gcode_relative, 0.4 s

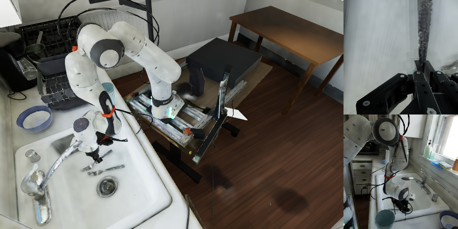R 451 -96 -148, 3 -9 -100, 3 100 -9, 10. Camera 596 597 864, -51 -44 -74, -66 75 0

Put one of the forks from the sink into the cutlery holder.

G91 G1 X-6.7 Y-14.2 Z70.1 A-1.8 B-2.7 C-6.9 S0.0
